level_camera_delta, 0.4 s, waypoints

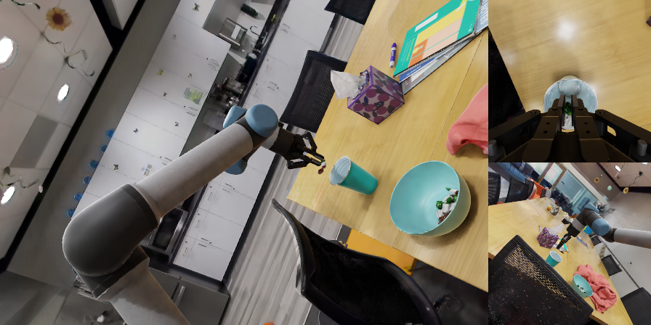R -253 384 827, 0 100 0, 99 0 17, 7. Camera 568, -40 21 90, 46 89 0

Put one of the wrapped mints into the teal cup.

R503508499500500500493
